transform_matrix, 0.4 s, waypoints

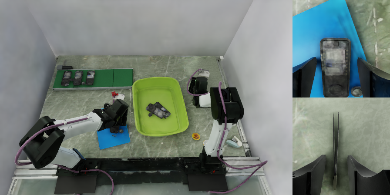R 470 -332 19, 86 -20 -46, -23 -97 0, 35. L 247 138 40, 63 -4 -78, -12 -99 -5, 67. Camera -184 8 942, 53 -3 -85, -2 -100 2
right matrix: 0.449 -0.227 0.864 0.470 -0.103 -0.974 -0.203 -0.332 0.887 0.003 -0.461 0.019; gripper: 0.035
left matrix: 0.770 -0.121 0.626 0.247 -0.125 -0.991 -0.038 0.138 0.625 -0.049 -0.779 0.040; gripper: 0.067

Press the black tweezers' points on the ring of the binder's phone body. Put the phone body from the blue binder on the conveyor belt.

right matrix: 0.449 -0.228 0.864 0.470 -0.103 -0.974 -0.204 -0.333 0.888 0.003 -0.461 0.019; gripper: 0.000
left matrix: 0.769 -0.121 0.627 0.248 -0.125 -0.991 -0.039 0.137 0.627 -0.048 -0.778 0.041; gripper: 0.030
